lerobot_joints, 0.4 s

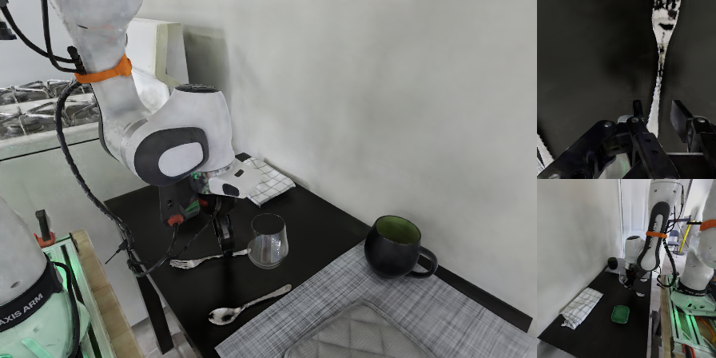R joints -5 4 -1 -169 -10 177 25, 338 -24 39, 6 -3 -100, 36 93 0, 29. Camera 107 -437 495, 55 65 -52, 77 -64 1
{"j1.pos": -4.8, "j2.pos": 3.6, "j3.pos": -1.3, "j4.pos": -168.6, "j5.pos": -10.3, "j6.pos": 176.5, "j7.pos": 25.0, "grip.pos": 35}

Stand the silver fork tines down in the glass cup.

{"j1.pos": -0.5, "j2.pos": 8.6, "j3.pos": -5.6, "j4.pos": -167.5, "j5.pos": -13.1, "j6.pos": 180.6, "j7.pos": 28.6, "grip.pos": 34}
